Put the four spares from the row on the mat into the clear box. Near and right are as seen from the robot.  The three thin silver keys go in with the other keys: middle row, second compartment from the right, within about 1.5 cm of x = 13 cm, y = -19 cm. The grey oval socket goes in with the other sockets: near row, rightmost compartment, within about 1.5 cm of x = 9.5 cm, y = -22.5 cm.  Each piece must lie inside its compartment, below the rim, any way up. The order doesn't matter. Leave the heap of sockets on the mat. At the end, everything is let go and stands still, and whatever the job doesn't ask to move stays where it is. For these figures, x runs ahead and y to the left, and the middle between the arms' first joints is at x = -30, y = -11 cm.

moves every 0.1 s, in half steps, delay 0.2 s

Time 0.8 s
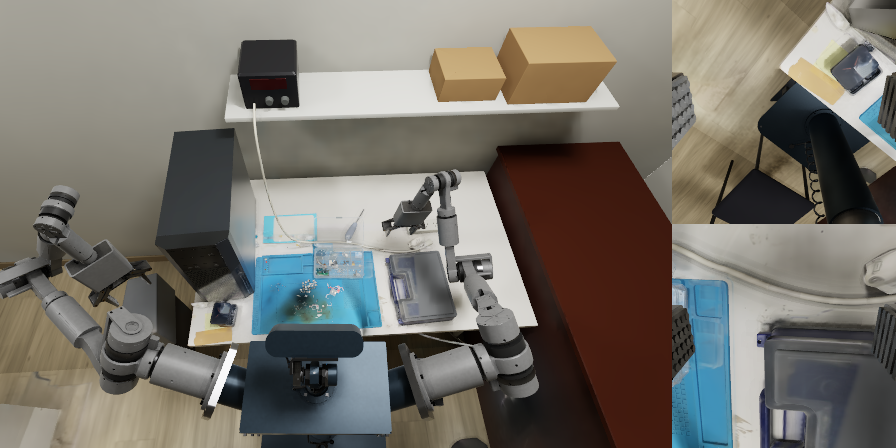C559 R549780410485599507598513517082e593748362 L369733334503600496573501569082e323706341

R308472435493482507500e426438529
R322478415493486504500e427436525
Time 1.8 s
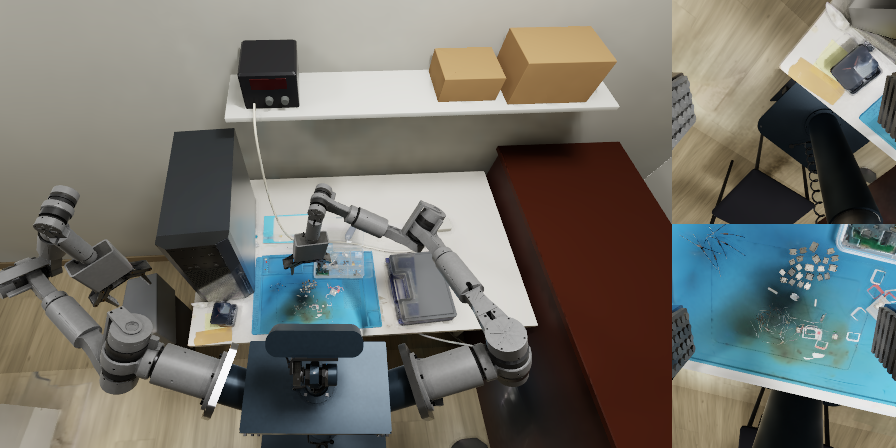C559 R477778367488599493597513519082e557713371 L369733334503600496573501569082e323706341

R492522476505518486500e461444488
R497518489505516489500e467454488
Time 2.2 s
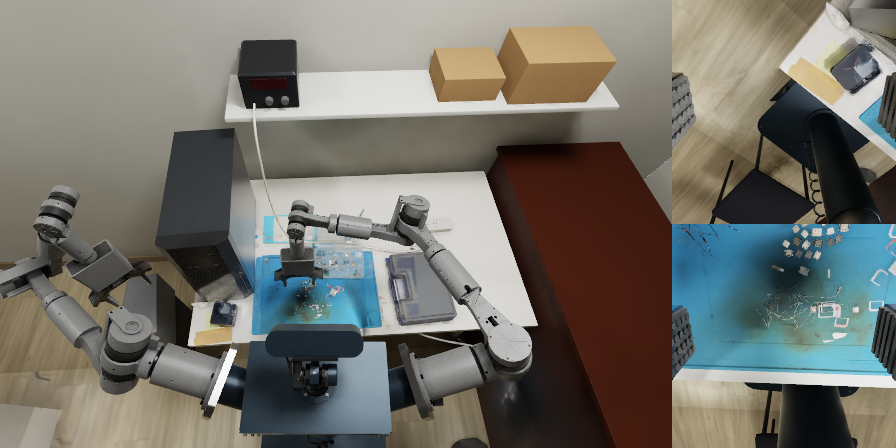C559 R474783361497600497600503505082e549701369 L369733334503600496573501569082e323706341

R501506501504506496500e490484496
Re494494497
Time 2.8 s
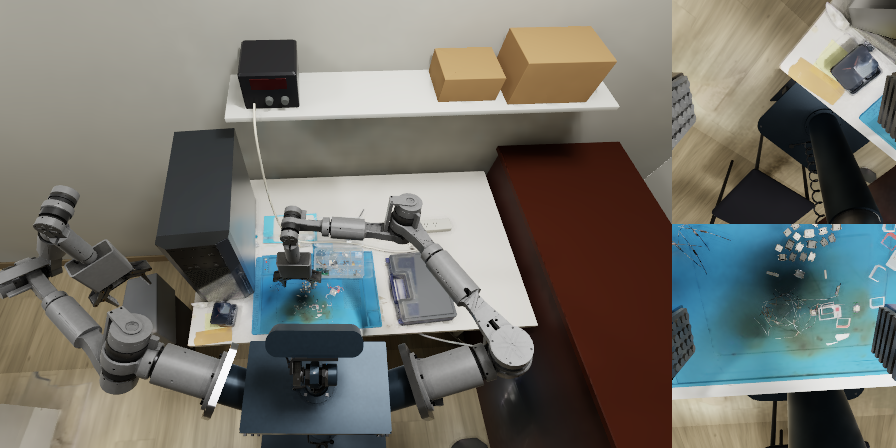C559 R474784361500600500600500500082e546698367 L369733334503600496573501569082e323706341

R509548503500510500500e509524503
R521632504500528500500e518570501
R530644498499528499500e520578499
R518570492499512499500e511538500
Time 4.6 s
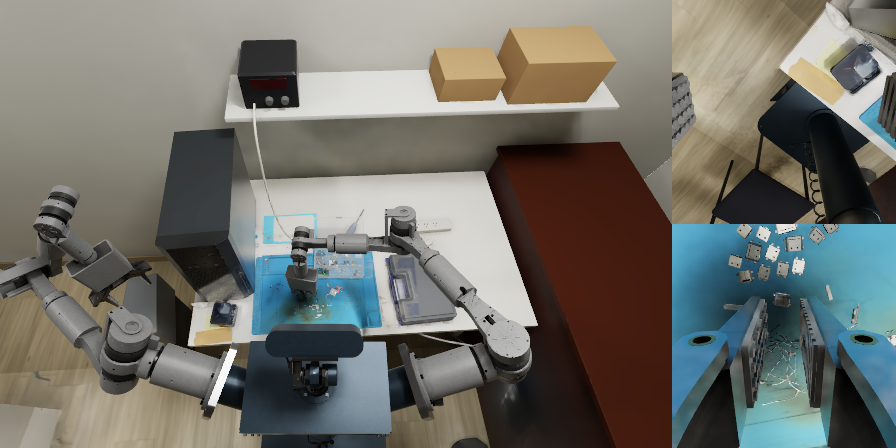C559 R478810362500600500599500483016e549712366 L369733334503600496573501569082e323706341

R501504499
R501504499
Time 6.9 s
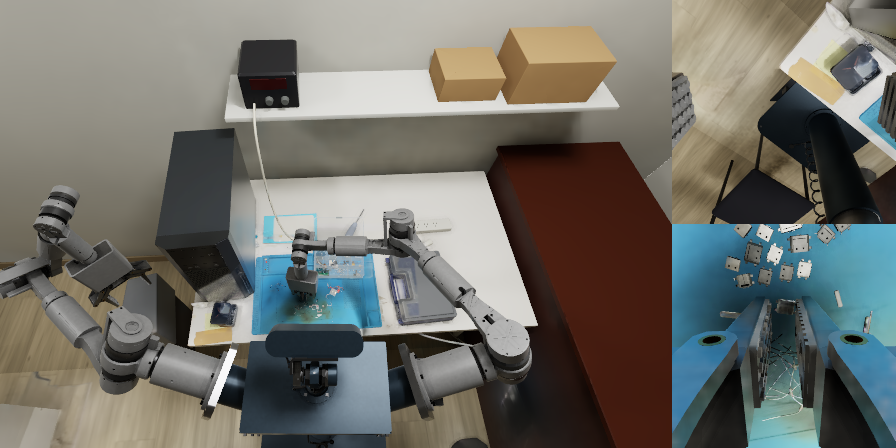C559 R478814362499600500599501483012e549714366 L369733334503600496573501569082e323706341

R501502499499500499495
R500500500500500500495
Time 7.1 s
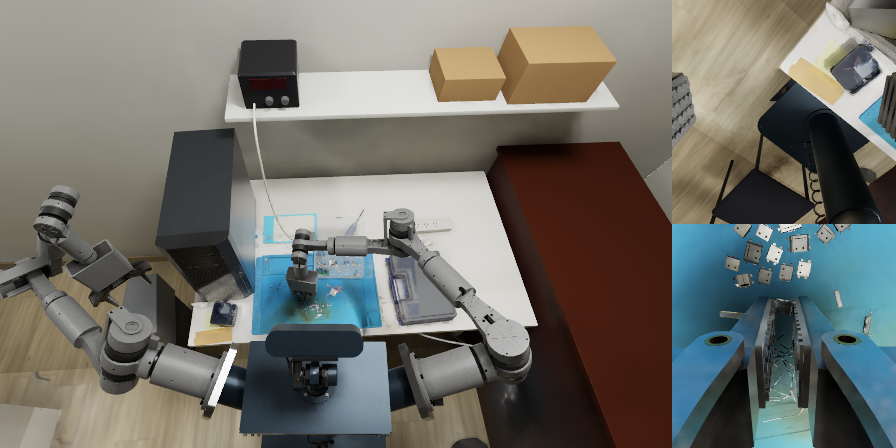C559 R477813362499600500599501483008e549714366 L369733334503600496573501569082e323706341

R500500500500500500495
R503506500499500499495
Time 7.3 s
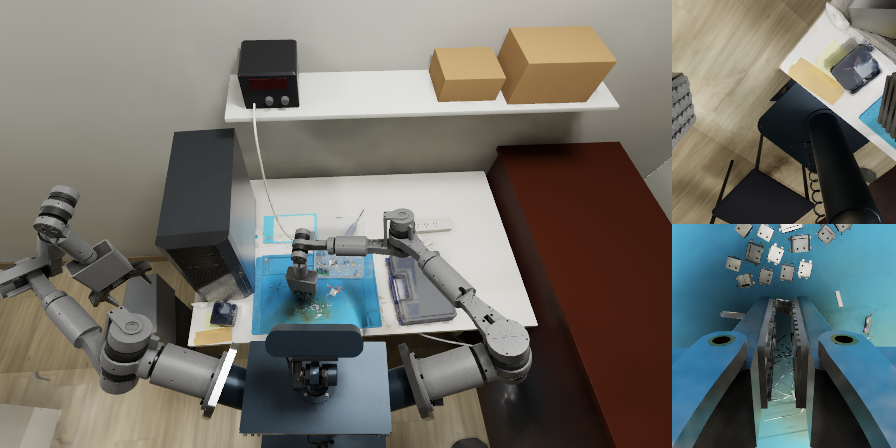C559 R477814361499600500599501483008e549714366 L369733334503600496573501569082e323706341

R501502501500500500508
hold
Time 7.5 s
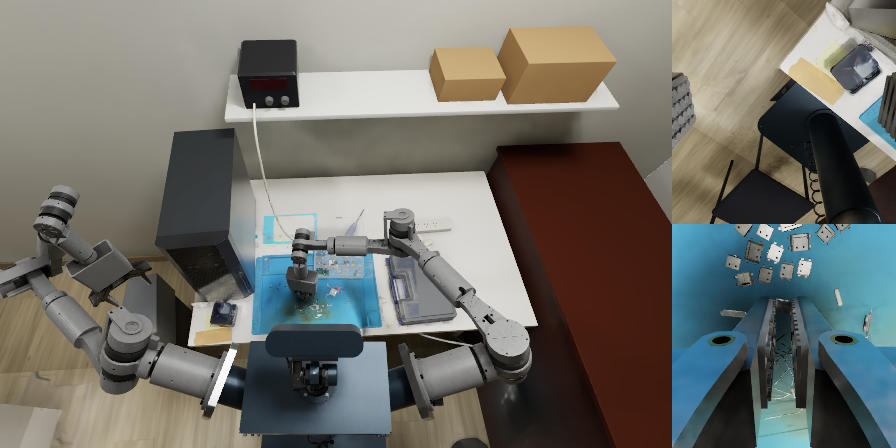C559 R478814362500600500599500483008e549714366 L369733334503600496573501569082e323706341

hold
hold
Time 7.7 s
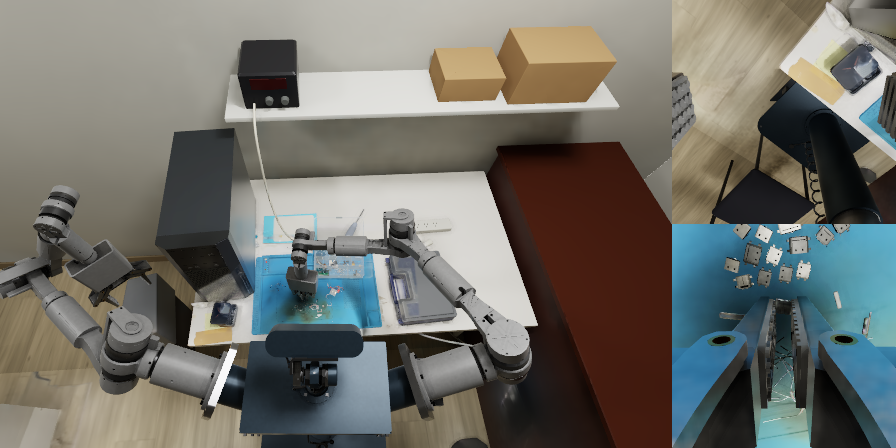C559 R478814362500600500599500483008e549714366 L369733334503600496573501569082e323706341

hold
R500486500
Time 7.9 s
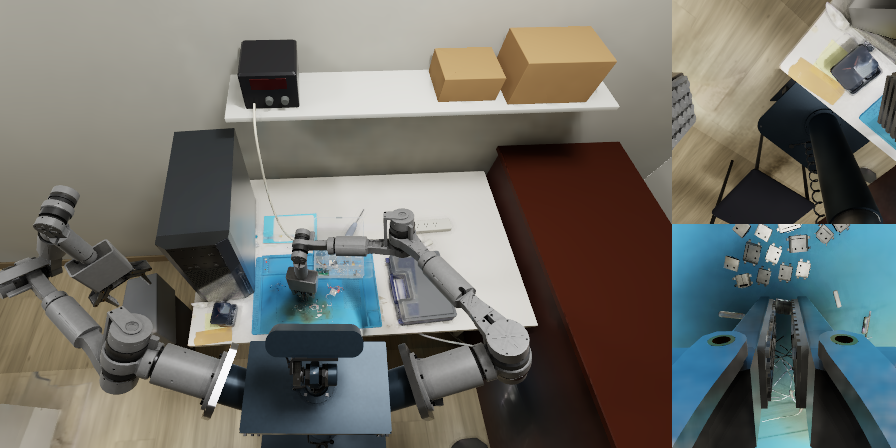C559 R478814362500600500599500483008e549714366 L369733334503600496573501569082e323706341

R500472500
R509458505500484500500
R516448509500468500500
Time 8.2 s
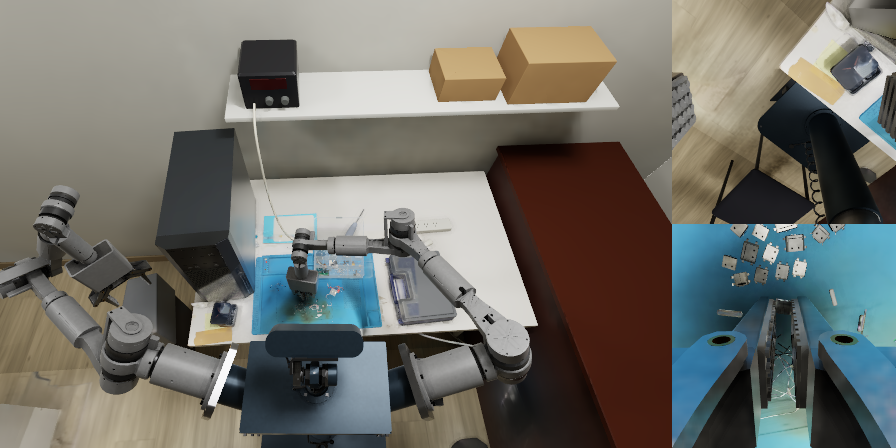C559 R478811361500600500599500484008e549712367 L369733334503600496573501569082e323706341

R532448522501478501500
R549450530501490501500
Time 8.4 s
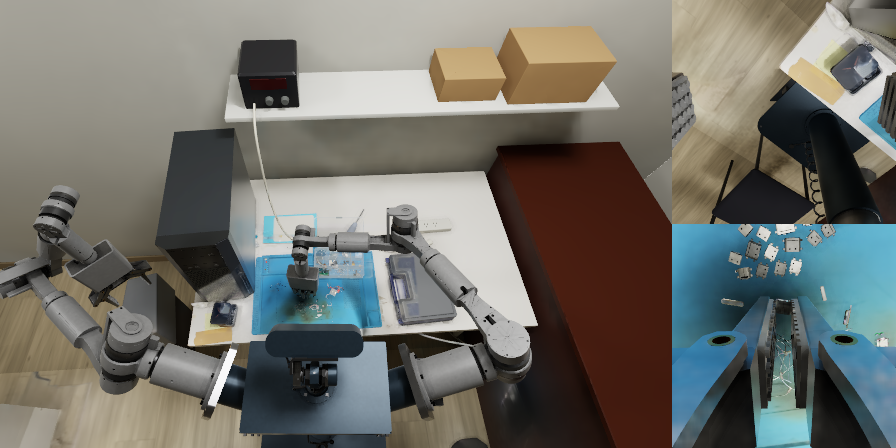C559 R480806362500600500600500496008e552709369 L369733334503600496573501569082e323706341

R533472520
R507494507
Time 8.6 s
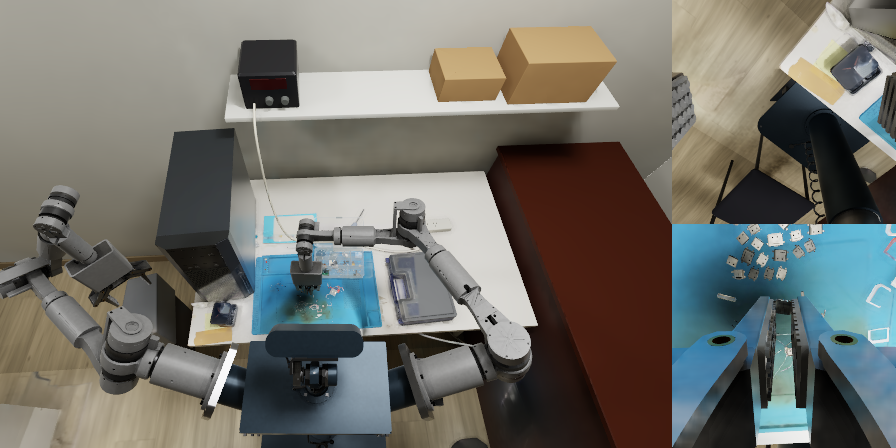C559 R485800365499600500600501500008e556706371 L369733334503600496573501569082e323706341

hold
hold
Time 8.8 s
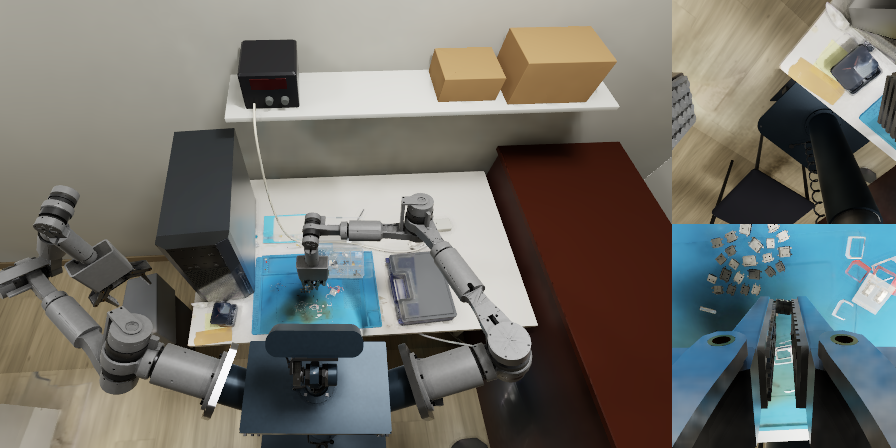C559 R486799366500600501600500500008e558704372 L369733334503600496573501569082e323706341

R519500515e519498506
R569500549e570496525
R624502578e626494538
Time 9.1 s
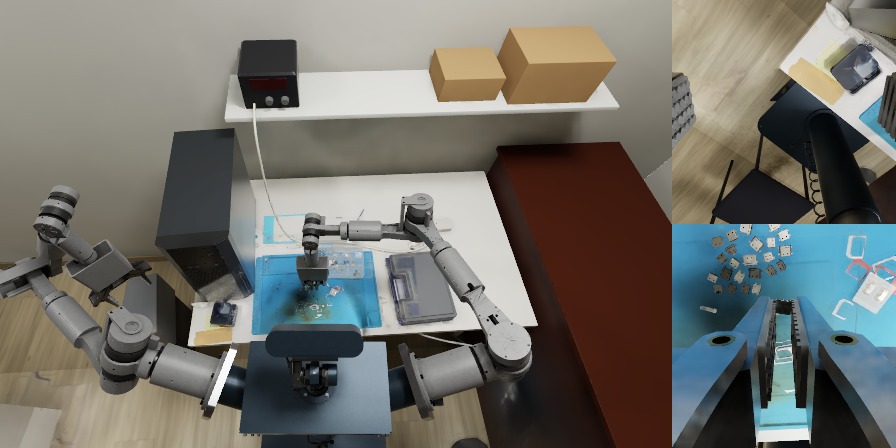C559 R487799366499600500600501501008e561704374 L369733334503600496573501569082e323706341

R657504584e654490535
R654502567e646488519
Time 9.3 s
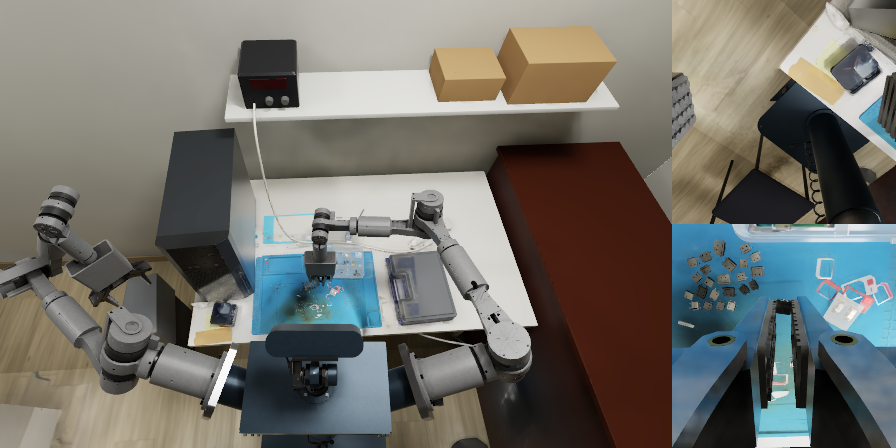C559 R499799375499600501600501501008e572703377 L369733334503600496573501569082e323706341

R607500540e598492507
R543500516e538496500
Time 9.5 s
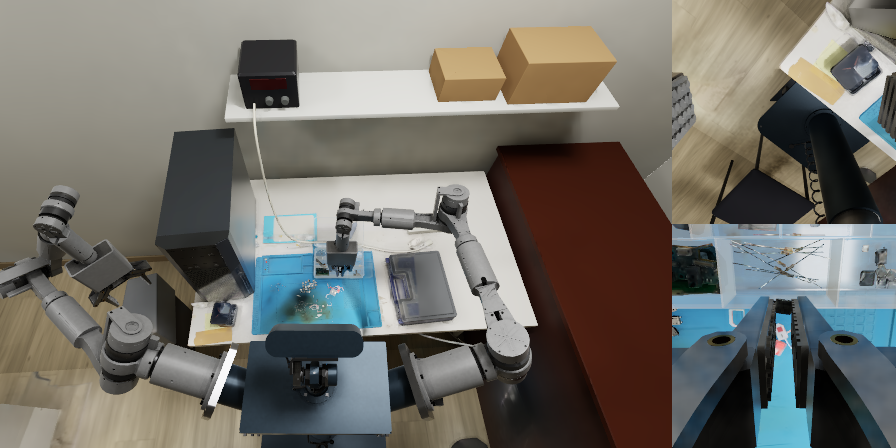C559 R517799383499600501600501501008e587702379 L369733334503600496573501569082e323706341

R507500501
hold
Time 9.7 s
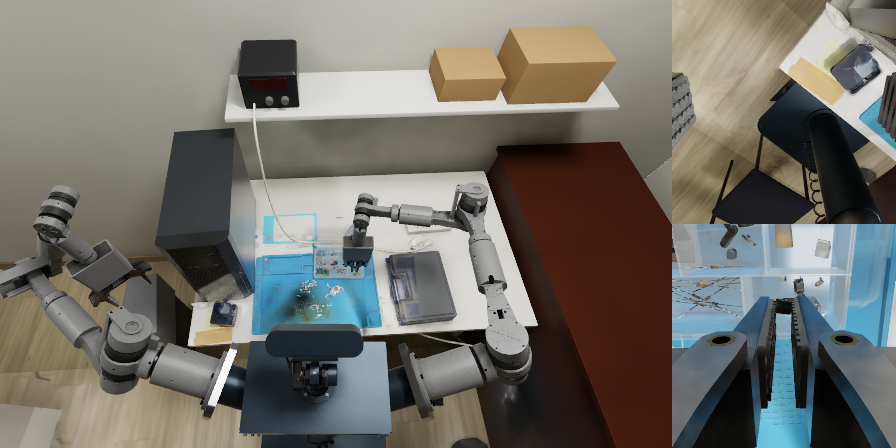C559 R522800384500600500600500500008e593702380 L369733334503600496573501569082e323706341

hold
hold
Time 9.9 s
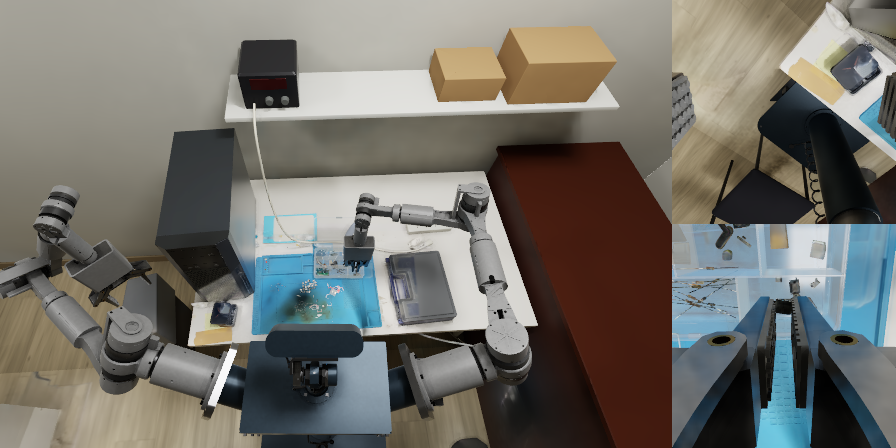C559 R522800384500600500600500500008e593702380 L369733334503600496573501569082e323706341

R500518503e496514499
R503552506e497538494
R506558503e497544494
R504530498e498522496
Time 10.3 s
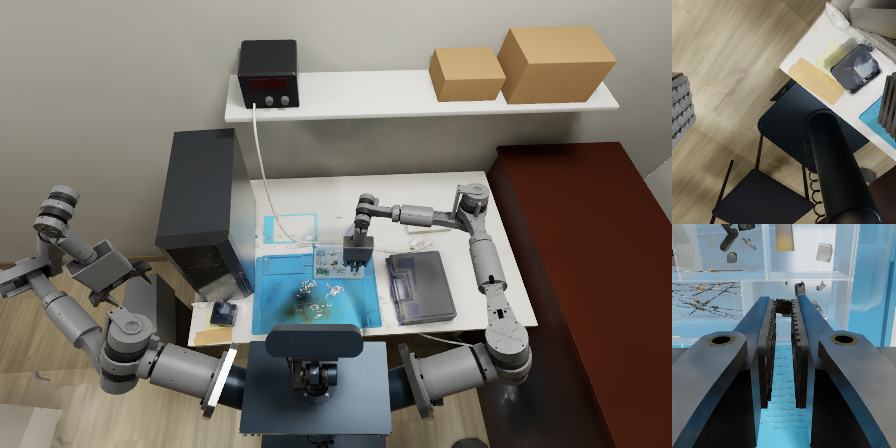C559 R522804385499600501600501500008e593705379 L369733334503600496573501569082e323706341

R500506497
hold
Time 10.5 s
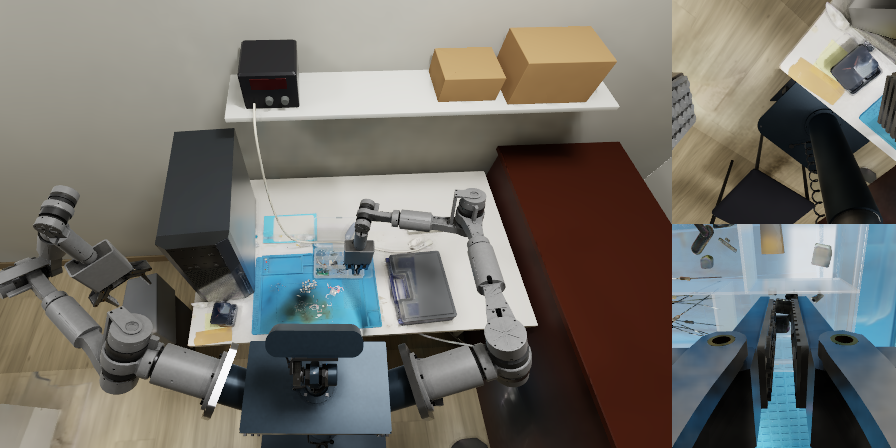C559 R523808385500600500600500500008e594708379 L369733334503600496573501569082e323706341

hold
hold
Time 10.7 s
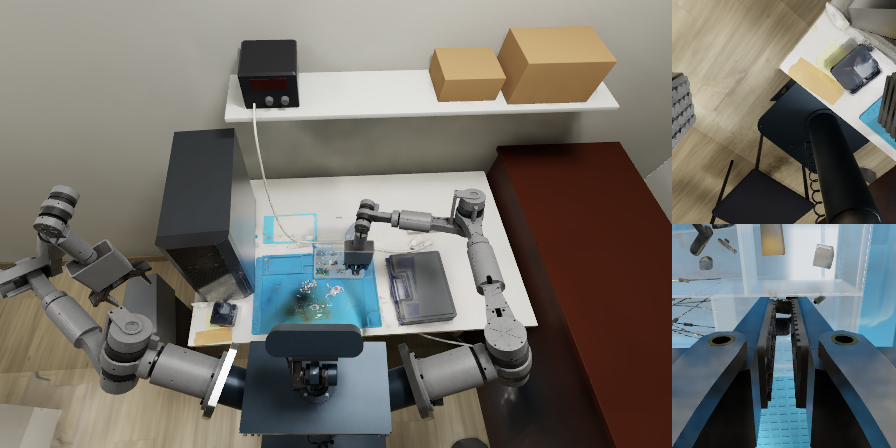C559 R523808385500600500600500500008e594708379 L369733334503600496573501569082e323706341

R500500500500502500514
R500498500500502500510
R500496500500500500507
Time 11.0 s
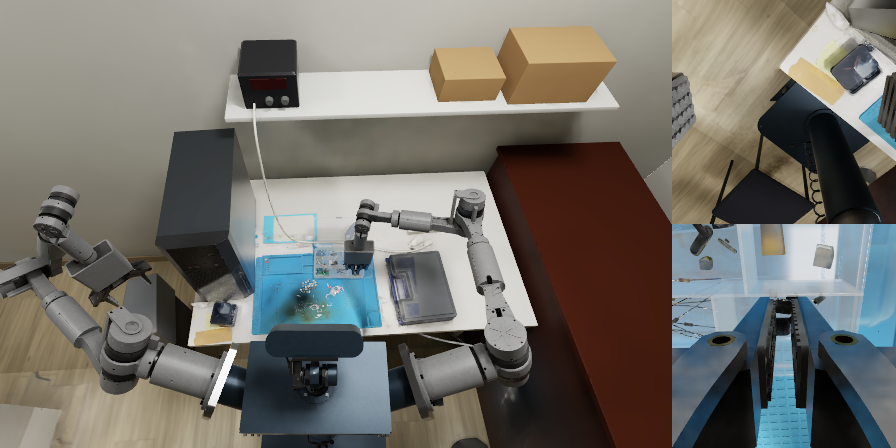C559 R523808385500600500600500500010e593708379 L369733334503600496573501569082e323706341

R500494500
R500470500
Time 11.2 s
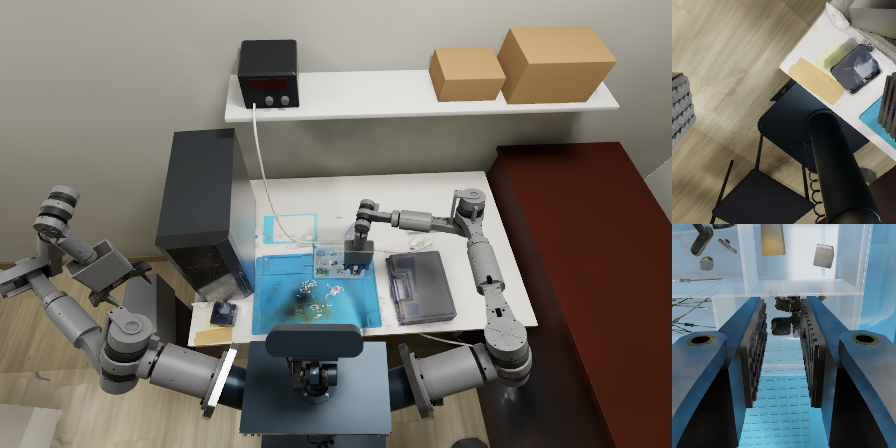C559 R523808385499600500600501500017e593708379 L369733334503600496573501569082e323706341

R500448500
R468442487500484500500
